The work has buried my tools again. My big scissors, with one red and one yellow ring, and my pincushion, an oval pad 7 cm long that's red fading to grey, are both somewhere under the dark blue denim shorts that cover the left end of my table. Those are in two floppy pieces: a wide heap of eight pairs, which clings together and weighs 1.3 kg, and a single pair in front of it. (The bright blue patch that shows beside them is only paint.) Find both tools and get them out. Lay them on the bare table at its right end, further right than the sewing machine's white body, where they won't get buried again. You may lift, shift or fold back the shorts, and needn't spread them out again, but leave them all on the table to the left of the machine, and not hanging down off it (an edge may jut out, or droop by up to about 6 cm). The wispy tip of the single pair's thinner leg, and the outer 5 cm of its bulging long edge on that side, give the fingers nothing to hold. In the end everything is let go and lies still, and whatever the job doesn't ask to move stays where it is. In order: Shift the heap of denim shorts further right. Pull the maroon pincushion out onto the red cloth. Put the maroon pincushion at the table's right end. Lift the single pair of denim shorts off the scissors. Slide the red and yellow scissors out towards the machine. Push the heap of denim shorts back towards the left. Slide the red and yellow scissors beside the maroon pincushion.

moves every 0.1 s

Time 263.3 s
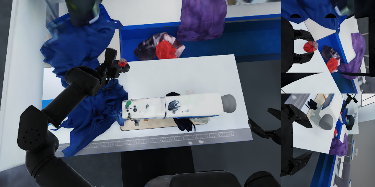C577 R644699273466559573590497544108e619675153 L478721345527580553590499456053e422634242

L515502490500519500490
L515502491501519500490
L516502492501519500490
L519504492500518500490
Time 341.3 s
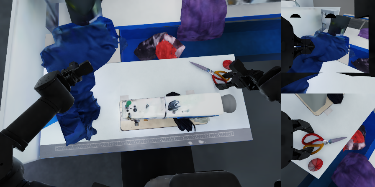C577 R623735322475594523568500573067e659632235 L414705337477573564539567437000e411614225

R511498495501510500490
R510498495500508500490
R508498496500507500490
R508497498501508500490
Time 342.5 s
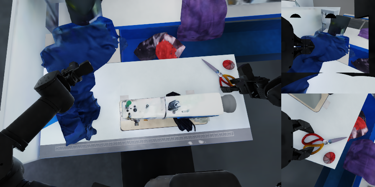C577 R632735316483594528585500552067e663630229 L414705337477573564539567437000e411614225

R504498500501504500490
R504498501501504500490
R504499500501504500490
R503498500
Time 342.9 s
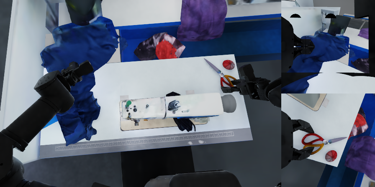C577 R633735315484594529588500548067e663630228 L414705337477573564539567437000e411614225

R503499500501503500490
R503500501500503501490
R503501500500503500490
R504500501501503500490
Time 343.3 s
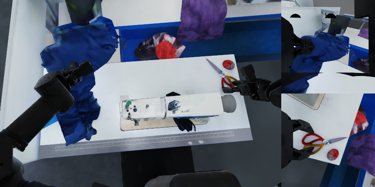C577 R635736314485594530590500544067e663630227 L414705337477573564539567437000e411614225

hold
R501500501
R500501501
hold
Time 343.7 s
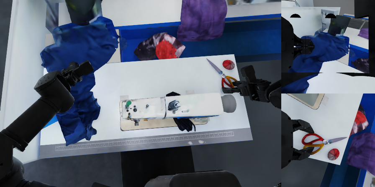C577 R635737314485594530590500543067e664630227 L414705337477573564539567437000e411614225

hold
R500499503
R500499502
R500499502
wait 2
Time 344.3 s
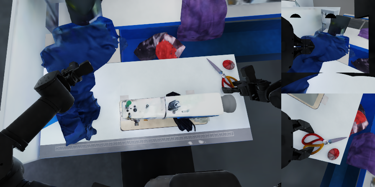C577 R635737314485594531590500543067e664630227 L414705337477573564539567437000e411614225

R499499501500501500514
R499499501500501500514
R499500500500500500512
R500501498500500500505
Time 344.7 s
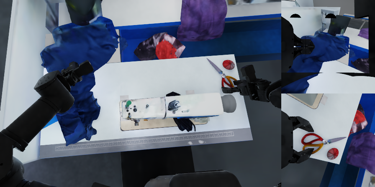C577 R635736315486594531590500543079e664630227 L414705337477573564539567437000e411614225

R500501498
R501502498
R501502498
hold
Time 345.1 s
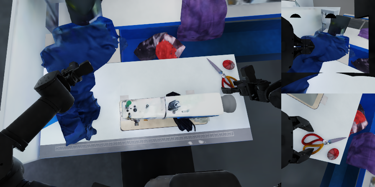C577 R635736315485594531590500543080e664630227 L414705337477573564539567437000e411614225

R501497500
R501494500
R501485500
R500478499
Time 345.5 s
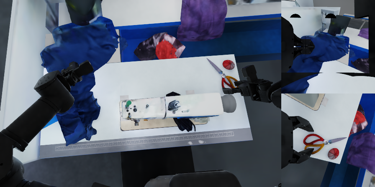C577 R635733313485594530590500543080e664628225 L414705337477573564539567437000e411614225

R502468499
R502462497
R503461498
R502464498
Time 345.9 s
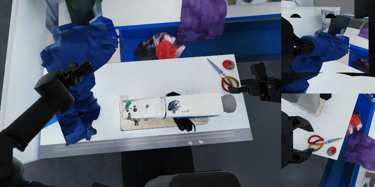C577 R636720311486594530591500542080e666624221 L414705337477573564539567437000e411614225

R502474499
R501482501
R500491500
R499496501
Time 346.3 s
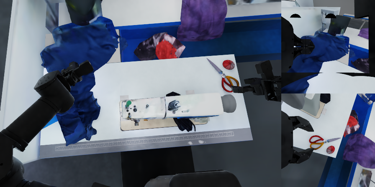C577 R637714311486594531591500542080e667623219 L414705337477573564539567437000e411614225

hold
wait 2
L500500500500500500540
L500500500500500500540
L500500500500500500540
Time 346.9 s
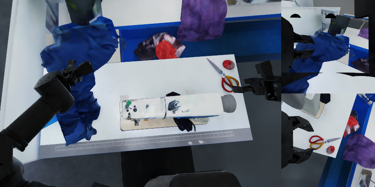C577 R637714311486594531591500542080e667623219 L414705337477573564539567437032e411614225

L500500500500500500540
L500500500500500500540
L500500500500500500532
L500500500500500500518
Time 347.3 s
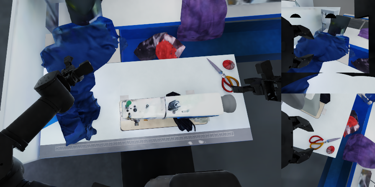C577 R637714311486594531591500542080e667623219 L414705337477573564539567437076e411614225

L500500500500500500507
hold
hold
hold
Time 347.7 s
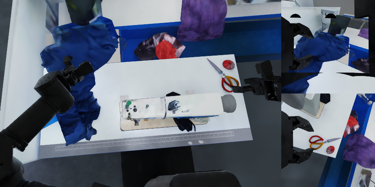C577 R637714311486594531591500543080e667623219 L414705337477573564539567437080e411614225

hold
hold
hold
hold
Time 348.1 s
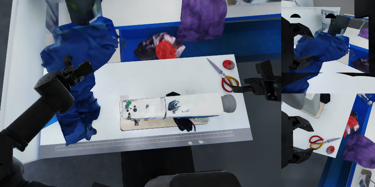C577 R637714311486594531591500543080e667623219 L414705337477573564539567437080e411614225

hold
hold
hold
hold
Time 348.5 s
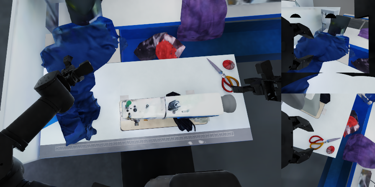C577 R637714311486594531591500543080e667623219 L414705337477573564539567437080e411614225

hold
hold
hold
hold
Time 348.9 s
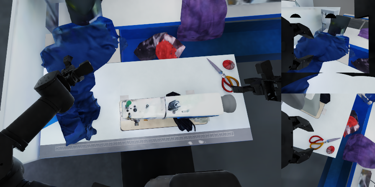C577 R637714311486594531591500543080e667623219 L414705337477573564539567437080e411614225

done
